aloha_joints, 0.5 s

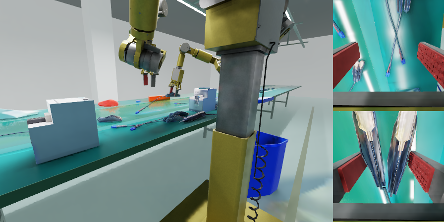R joints -49 92 -135 81 25 -98 -33, 572 -210 123, 19 11 -98, -97 16 -17, 60. L joints -127 -106 141 -104 -25 133 32, 403 154 207, 5 -3 -100, -98 19 -5, 80. Camera -217 619 239, 71 -67 -22, -69 -72 0
[-2.212, -1.846, 2.467, -1.817, -0.443, 2.325, 0.552, 0.96, -0.856, 1.608, -2.365, 1.405, 0.429, -1.718, -0.583, 0.72]

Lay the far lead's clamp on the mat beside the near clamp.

[-2.212, -1.849, 2.473, -1.815, -0.441, 2.324, 0.551, 1.00, -1.092, 1.578, -2.501, 1.653, 0.285, -1.752, -0.441, 0.35]
